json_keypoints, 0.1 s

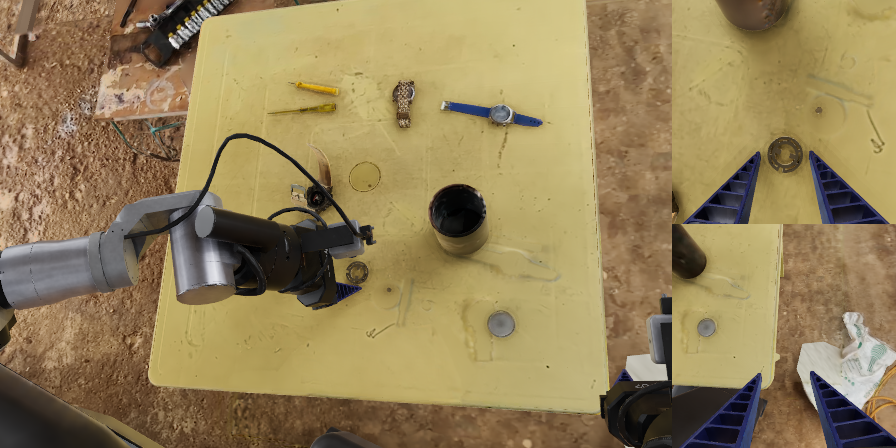R 288 -269 130, 45 22 -87, 42 -91 -1, 49. L 292 124 13, 25 -40 -88, -85 -53 0, 50. Camera 192 -155 858, 17 36 -92, 39 -88 -28
{"right": {"points": [234.3, -295.3, 234.2, 273.6, -237.9, 130.4, 302.8, -300.8, 129.9]}, "left": {"points": [262.5, 171.9, 118.8, 262.5, 105.8, 12.8, 322.0, 142.7, 12.9]}}

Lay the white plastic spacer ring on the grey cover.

{"right": {"points": [234.4, -295.3, 234.3, 273.6, -237.7, 130.6, 303.0, -301.0, 130.1]}, "left": {"points": [262.1, 172.2, 117.9, 272.6, 112.4, 11.9, 311.2, 136.4, 12.0]}}
